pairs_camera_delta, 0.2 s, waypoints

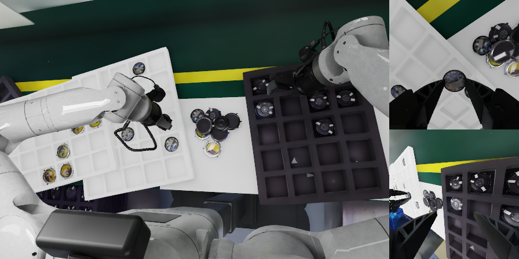R 240 -92 738, -30 19 93, 95 1 30, 75. L -104 -28 874, 26 17 95, 80 51 -31, 50. Camera 865, -27 -16 -95

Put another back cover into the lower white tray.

R: position x=+0 y=-1 z=+0 rotation rx=-0.1 ry=+0.0 rz=-0.2 grip=+1 | L: position x=+0 y=-2 z=+0 rotation rx=+0.3 ry=+0.1 rz=-0.2 grip=-14
